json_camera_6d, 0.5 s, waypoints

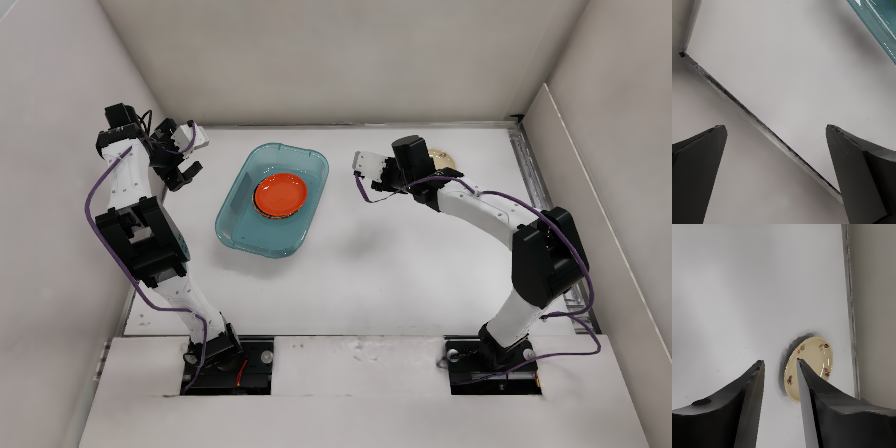R 142 -126 942, -38 -22 90, 20 -97 -15, 29. L -399 -152 935, 28 -13 95, 54 84 -5, 85. Camera 906, -1 -51 -86
{"right": {"position": [0.142, -0.126, 0.942], "rotation": [-0.904, -0.120, -0.411, 0.197, -0.969, -0.150], "gripper": 0.029}, "left": {"position": [-0.399, -0.152, 0.935], "rotation": [0.790, -0.530, -0.307, 0.543, 0.838, -0.050], "gripper": 0.085}}

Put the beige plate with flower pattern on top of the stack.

{"right": {"position": [0.272, -0.116, 1.046], "rotation": [-0.887, -0.116, -0.447, 0.188, -0.975, -0.120], "gripper": 0.028}, "left": {"position": [-0.399, -0.152, 0.935], "rotation": [0.791, -0.530, -0.305, 0.543, 0.838, -0.050], "gripper": 0.086}}
